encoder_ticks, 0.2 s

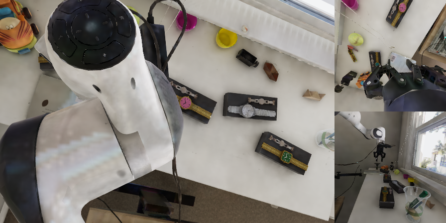R joints 25 -1 9 -109 -1 109 -72, 463 310 152, 0 0 -100, -96 -29 0, 60. Camera 388 282 709, 11 -19 -98, 19 -96 21
2338,2039,2147,803,2039,3289,1234,60

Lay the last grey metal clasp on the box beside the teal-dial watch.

done
